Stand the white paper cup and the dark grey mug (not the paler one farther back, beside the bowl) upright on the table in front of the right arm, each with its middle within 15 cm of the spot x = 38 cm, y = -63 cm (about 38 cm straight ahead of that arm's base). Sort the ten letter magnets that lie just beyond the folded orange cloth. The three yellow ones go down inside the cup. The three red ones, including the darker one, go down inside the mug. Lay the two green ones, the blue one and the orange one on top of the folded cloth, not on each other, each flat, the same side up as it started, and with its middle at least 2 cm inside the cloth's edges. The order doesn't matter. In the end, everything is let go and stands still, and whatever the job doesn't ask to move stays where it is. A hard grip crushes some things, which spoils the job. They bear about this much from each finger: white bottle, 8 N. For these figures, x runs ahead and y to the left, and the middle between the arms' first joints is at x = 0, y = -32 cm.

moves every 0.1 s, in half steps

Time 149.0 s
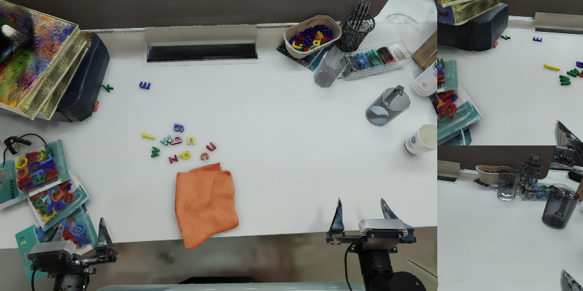C568 R582656282505511599598483497088 L427659271491520597599495510088

R512500523492502503460
R526500544484506505460
R533484561485508509460
R532472569487506509477
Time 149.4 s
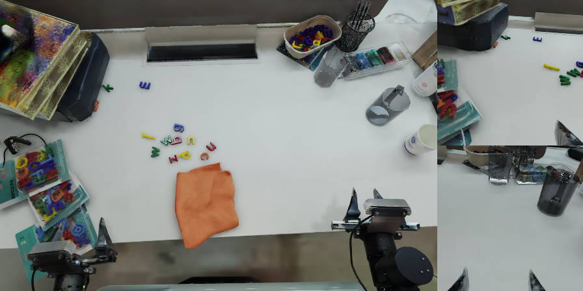C568 R587658290510526596599485494039 L427659271491520597599495510088

R530478567487506509489
R532484565483506509500
R534490567481508510500
R533492563481508510500
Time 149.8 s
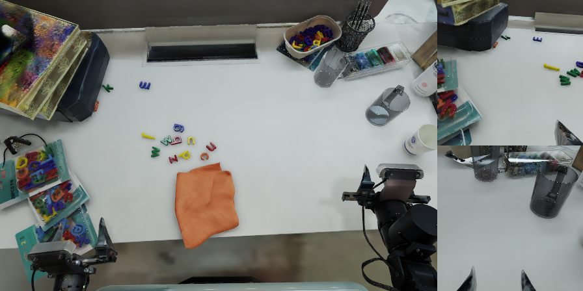C568 R594656303513538592599489491033 L427659271491520597599495510088

R533498561477508510500
R533498561475508510500
R533500559477508510500
R533502557477508510500
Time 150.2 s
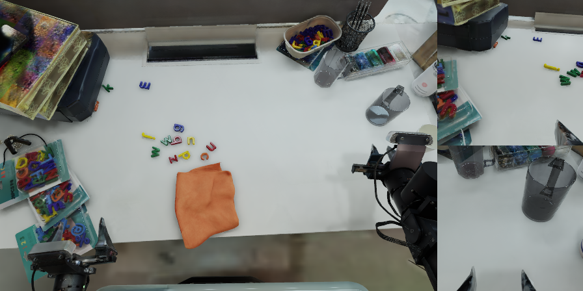C568 R600655315515552584599493487033 L427659271491520597599495510088

R535502559475508510500
R531500557475508510500
R531502557475508510500
R533504557473508510500
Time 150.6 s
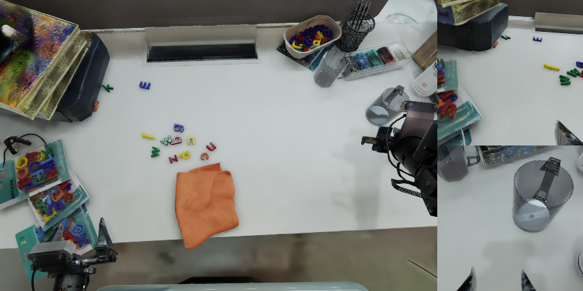C568 R607655328515564575599496484033 L427659271491520597599495510088

R534504553475508510500
R530504547475508508500
R527504540477508508500
R521502532481508506500
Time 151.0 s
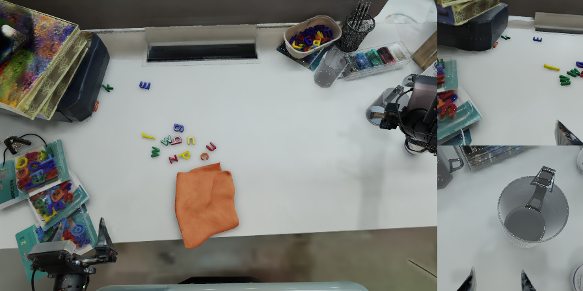C568 R612655338515575565598498480033 L427659271491520597599495510088

R518502524486506505500
R515502517488506505500
R509502509492504503500
R507500507492504501500
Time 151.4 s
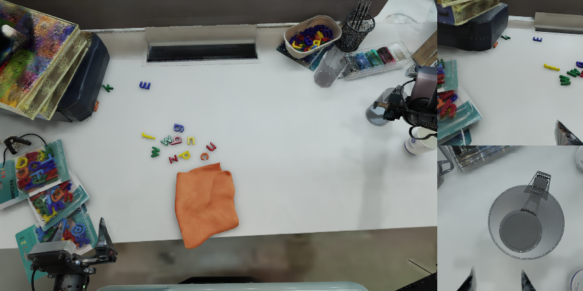C568 R615655342514579560598499478033 L427659271491520597599495510088

R507498509494504501500
R509498511494504501500
R509500509494502503500
R509500509494502501500
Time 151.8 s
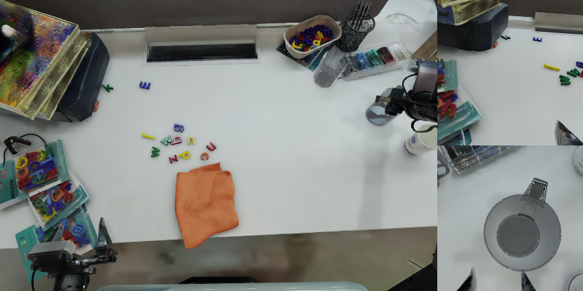C568 R616655345515581557597499477033 L427659271491520597599495510088

R507500507494504501500
R504500502
hold
hold
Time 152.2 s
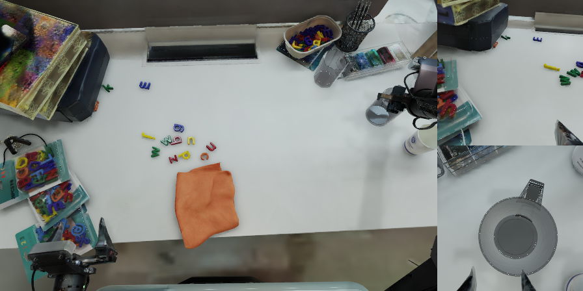C568 R617655345515582555597499476033 L427659271491520597599495510088

hold
hold
hold
hold
R492510517494498501500
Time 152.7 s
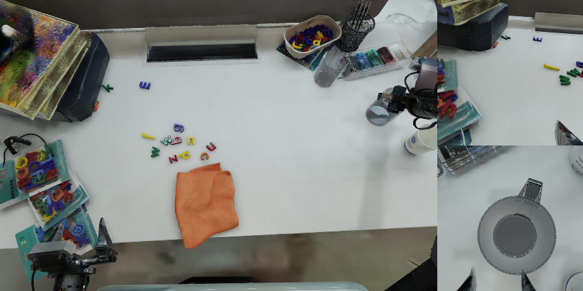C568 R617655346515582555597499475033 L427659271491520597599495510088

R485520535490498503500
R481536538488498503500
R483542531490498503500
R492528517494500501500
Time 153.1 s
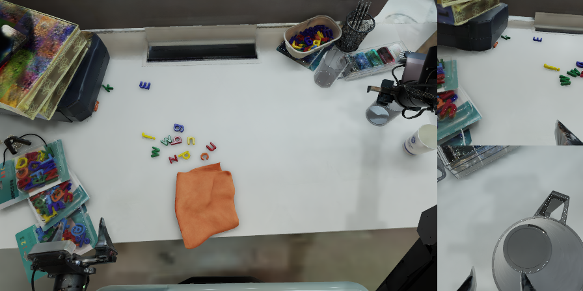C568 R615661352513586550597499477033 L427659271491520597599495510088

R497524510
R499522508
R501524510
R499522508
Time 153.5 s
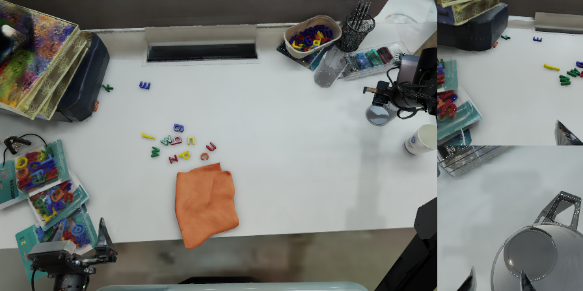C568 R615665354513586549597499476033 L427659271491520597599495510088

R499516508
R499516506
R499518506
R499518506
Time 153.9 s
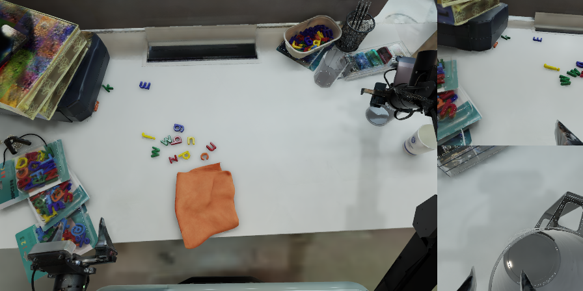C568 R615668355513586549597499476032 L427659271491520597599495510088

R499518506
R500512504
R500506504
hold
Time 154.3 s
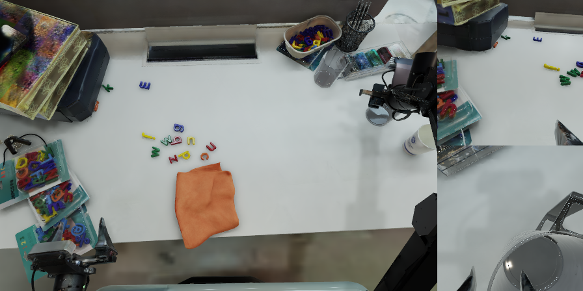C568 R615670355513586549597499476032 L427659271491520597599495510088

hold
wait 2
R500500502500498500468
R500500500500498500468
R498500500500500500482
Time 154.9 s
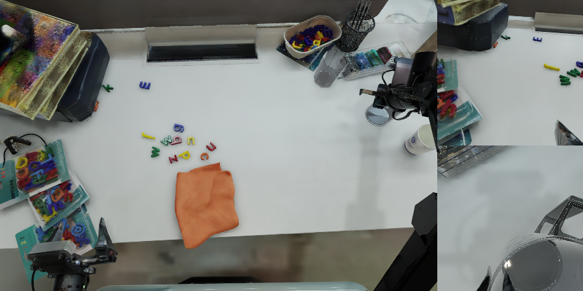C568 R615670355513586549597499476010 L427659271491520597599495510088

R500502498500500500492
R498502498500500500492
R498502498500500500492
R500482498
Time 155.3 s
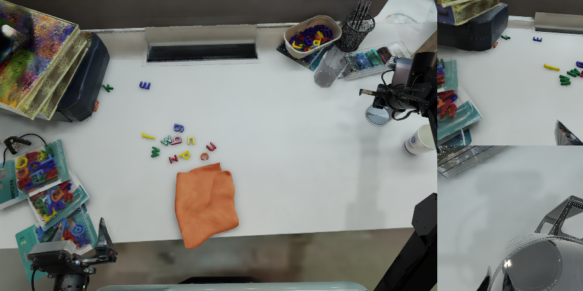C568 R615669355514586549597498476009 L427659271491520597599495510088

R500464498
R500452500
R500450502
R500470500
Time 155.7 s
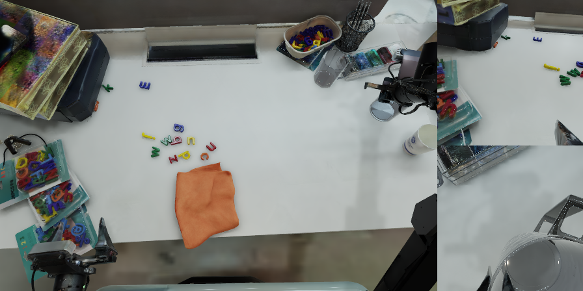C568 R615662355514586549597498476009 L427659271491520597599495510088

R500488498
hold
R502496500
R502494502
R502494502
R500494502
R500496502
hold
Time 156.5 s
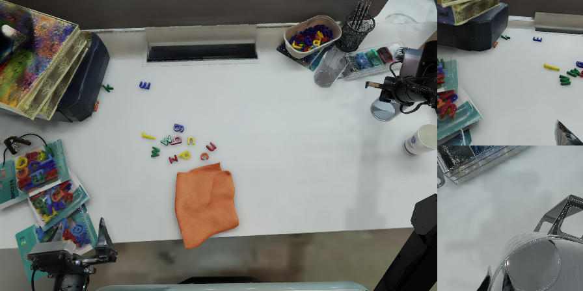C568 R615661355513586549597499476009 L427659271491520597599495510088

hold
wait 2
R473500488500496500492
R446502475498492500492
R426496469500488500492
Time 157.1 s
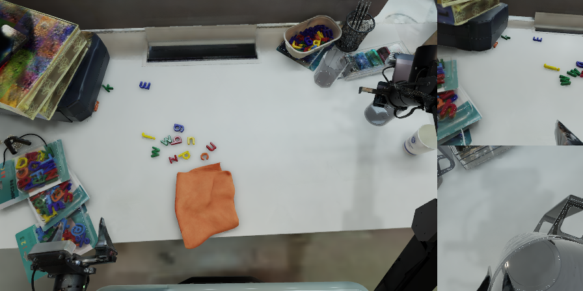C568 R609663352511588547598499480009 L427659271491520597599495510088

R426488473502488500492
R432490472502490500492
R454494480
R452496480502496498492
